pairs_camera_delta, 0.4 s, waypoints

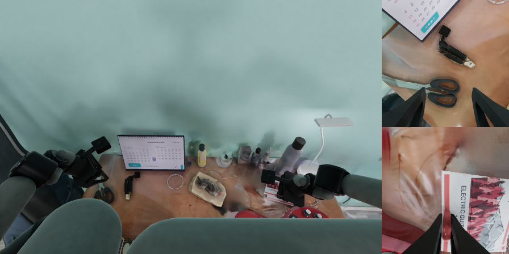R 322 247 679, -13 58 81, 36 -73 58, 9. L -299 156 631, 32 43 85, 66 54 -52, 51. Base. Camera 714, 0 -69 -72

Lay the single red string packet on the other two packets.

R: position x=+14 y=+4 z=+11 rotation rx=-0.2 ry=+0.5 rz=+0.2 grip=-9 | L: position x=+0 y=+0 z=+0 rotation rx=+0.0 ry=-0.1 rz=+0.0 grip=+1 | base forward=+0 left=+0 turn_left=+0.0
